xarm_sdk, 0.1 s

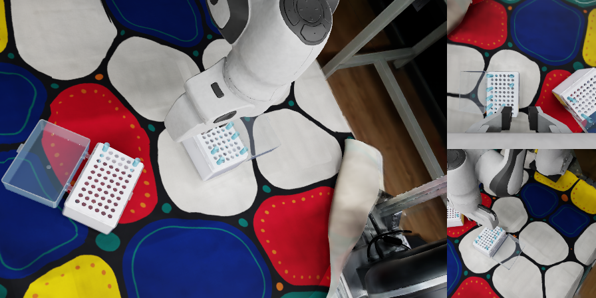R 513 -4 144, 0 2 -100, 12 -99 -2, 21. Camera 731 -380 761, -23 50 -83, 39 83 40
arm.set_servo_cartesian([513.0, -3.9, 144.0, -178.7, -0.4, 7.2])
arm.set_gripper_position(230)

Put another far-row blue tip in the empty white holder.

arm.set_servo_cartesian([531.5, 17.0, 122.4, -180.3, 0.3, 6.4])
arm.set_gripper_position(228)
